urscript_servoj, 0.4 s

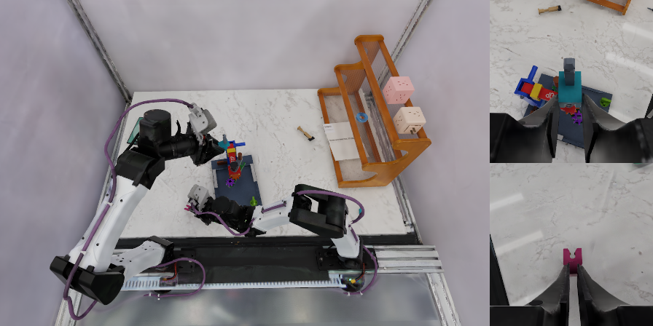R joints 75 118 60 42 10 1, 163 216 71, 40 88 -28, 91 -41 1, 7. L joints -22 62 71 -35 38 19, 250 103 326, 43 -83 -34, -89 -45 -3, 20. Camera -167 28 953, 50 0 -87, -1 -100 -1
servoj([1.3028, 2.0617, 1.0405, 0.7295, 0.1689, 0.0137]) # right
rq_move(235) # right
servoj([-0.3830, 1.0811, 1.2464, -0.6104, 0.6564, 0.3282]) # left
rq_move(195) # left

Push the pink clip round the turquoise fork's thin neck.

servoj([1.2647, 1.8314, 0.8373, 0.7204, 0.1958, 0.0188]) # right
rq_move(255) # right
rq_move(255) # left
